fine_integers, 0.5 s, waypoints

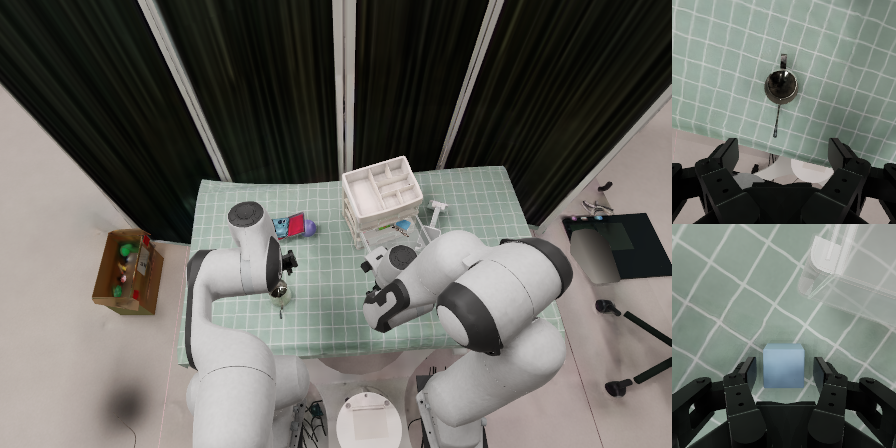R 313 -80 37, 10 7 -99, 56 -83 0, 52. L 283 230 255, 0 0 -100, 31 -95 0, 80. Camera -114 50 1233, 49 1 -87, -2 -100 -2
31303,-7998,3706,-29614,-9105,-1843,5178,28270,22987,25471,-31028,-4876,-22,7993

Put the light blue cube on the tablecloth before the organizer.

30718,-8119,11938,-29569,-9231,-1843,5308,28280,22984,25469,-31018,-4872,-25,7978
